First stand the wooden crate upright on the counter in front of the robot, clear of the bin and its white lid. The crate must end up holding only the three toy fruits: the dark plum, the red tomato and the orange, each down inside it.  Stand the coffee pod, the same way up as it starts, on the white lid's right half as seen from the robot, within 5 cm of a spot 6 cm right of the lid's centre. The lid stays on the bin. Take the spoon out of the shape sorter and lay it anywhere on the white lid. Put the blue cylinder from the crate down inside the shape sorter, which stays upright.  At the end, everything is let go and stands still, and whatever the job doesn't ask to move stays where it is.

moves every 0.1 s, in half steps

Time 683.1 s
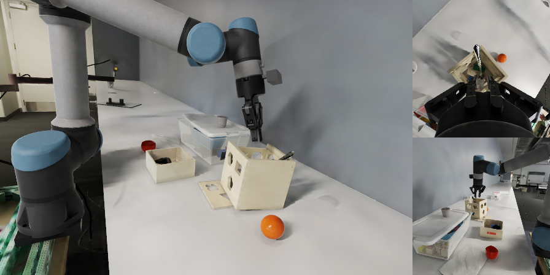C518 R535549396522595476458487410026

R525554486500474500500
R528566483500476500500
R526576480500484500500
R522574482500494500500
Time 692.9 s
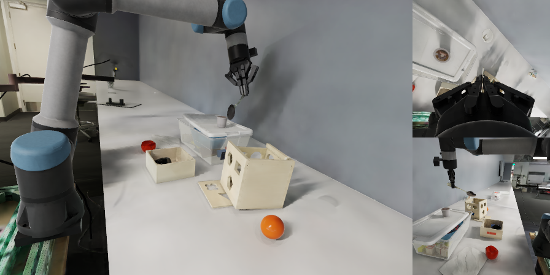C518 R532525459523593472582466454003

R456524636476492510497
R456524636478492510497
R456524638476492508497
R456522638476492508497
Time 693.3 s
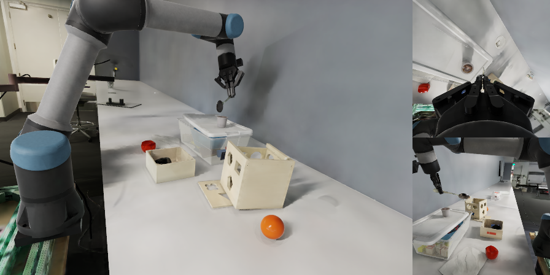C518 R524530484519589459586465463003

R456526636476492510497
R456528636478492510497
R460546627480494508497
R464560617485494505497
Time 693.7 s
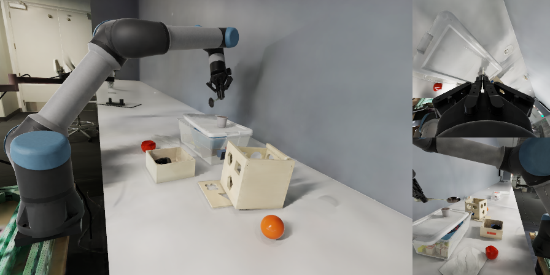C518 R515538509515583447590466472003

R473566589491496502497
R479564569
R488546541
R493532527
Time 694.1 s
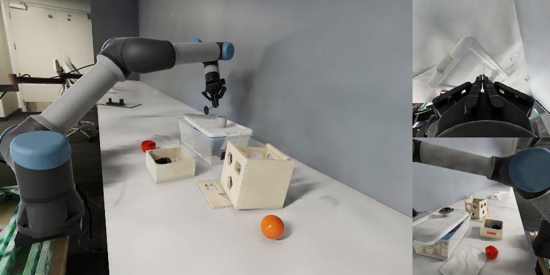C518 R511549520516582445591466475003

R500512510
R501504506
hold
hold
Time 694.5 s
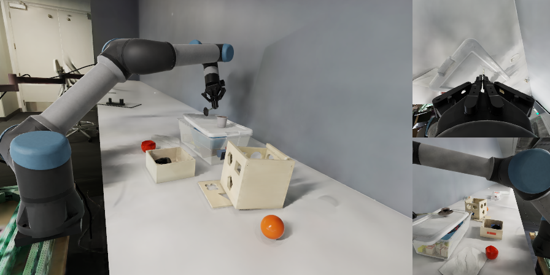C518 R511550521516582445590466475003

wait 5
R502508498
R502518498
R505528497
R505530497
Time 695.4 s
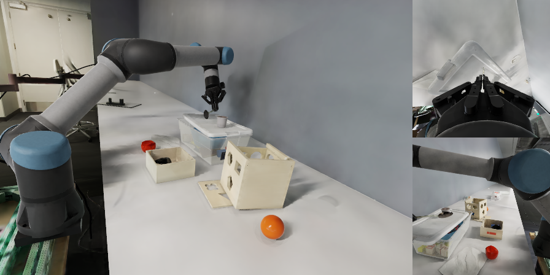C518 R512554521516582445590466475003

R503526494
R503520494
R503506494
R503498496
